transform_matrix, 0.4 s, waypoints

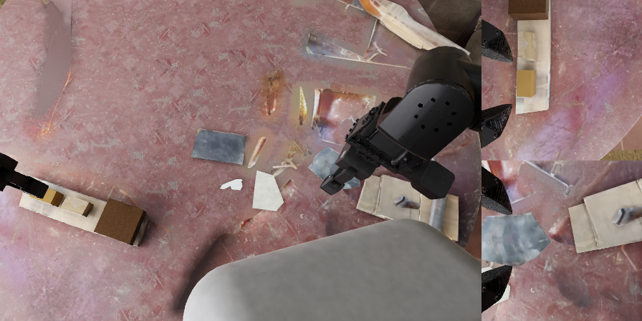R 368 -147 85, 8 11 -99, -83 56 -1, 71. L 329 462 114, 0 0 -100, 33 94 0, 58. Camera 139 49 854, 31 0 -95, -1 -100 0
right matrix: -0.549 -0.832 0.085 0.368 -0.824 0.555 0.111 -0.147 -0.139 -0.009 -0.990 0.085; gripper: 0.071
left matrix: -0.945 0.328 -0.003 0.329 0.328 0.945 0.004 0.462 0.004 0.002 -1.000 0.114; gripper: 0.058

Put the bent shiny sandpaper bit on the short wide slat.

right matrix: -0.359 -0.932 0.053 0.326 -0.922 0.363 0.136 -0.253 -0.146 0.000 -0.989 0.082; gripper: 0.060
left matrix: -0.949 0.316 0.003 0.329 0.316 0.949 0.002 0.462 -0.002 0.003 -1.000 0.113; gripper: 0.059
